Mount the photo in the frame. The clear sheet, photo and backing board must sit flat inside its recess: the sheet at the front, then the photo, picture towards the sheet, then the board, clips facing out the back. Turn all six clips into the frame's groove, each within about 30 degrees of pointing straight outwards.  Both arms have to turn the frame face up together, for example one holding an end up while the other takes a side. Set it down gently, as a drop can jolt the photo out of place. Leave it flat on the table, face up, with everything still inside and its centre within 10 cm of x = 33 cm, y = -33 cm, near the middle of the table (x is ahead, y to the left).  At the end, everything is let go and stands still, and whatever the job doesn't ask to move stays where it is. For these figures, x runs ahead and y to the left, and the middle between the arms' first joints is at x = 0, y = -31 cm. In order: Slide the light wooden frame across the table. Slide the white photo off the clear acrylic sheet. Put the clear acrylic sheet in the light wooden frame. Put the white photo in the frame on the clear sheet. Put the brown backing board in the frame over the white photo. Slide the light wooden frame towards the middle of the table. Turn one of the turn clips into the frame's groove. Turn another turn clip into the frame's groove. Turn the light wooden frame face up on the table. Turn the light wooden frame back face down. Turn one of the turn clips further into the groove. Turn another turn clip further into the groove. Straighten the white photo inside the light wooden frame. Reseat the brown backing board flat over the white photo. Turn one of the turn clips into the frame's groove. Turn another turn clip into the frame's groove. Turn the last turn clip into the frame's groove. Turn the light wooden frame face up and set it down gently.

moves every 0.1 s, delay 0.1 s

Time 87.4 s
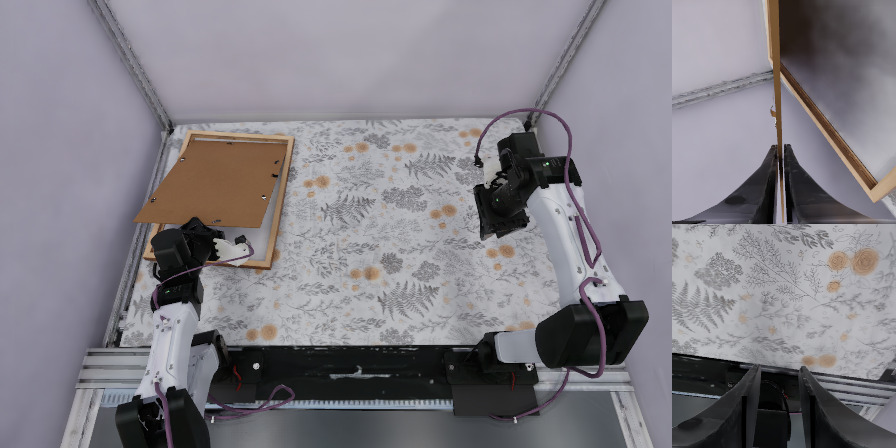C561 R580691350496597525599499516030 L419702368512540591498591460003

L495483505506499507498
L495484505506499507498
L494485504506499505498
L495486504505499504498
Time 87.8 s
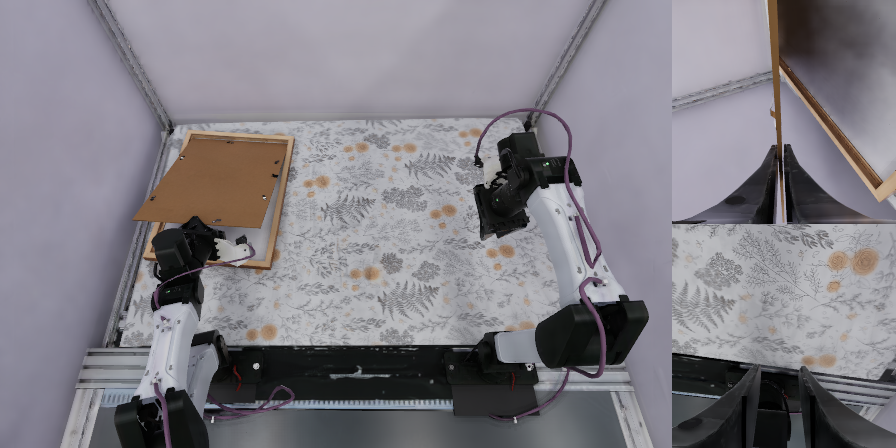C561 R580691350496597525599499516030 L419701369511539591494592461003

L496488503504499503498
L497491502503499501498
L497492502503499501498
L497493502
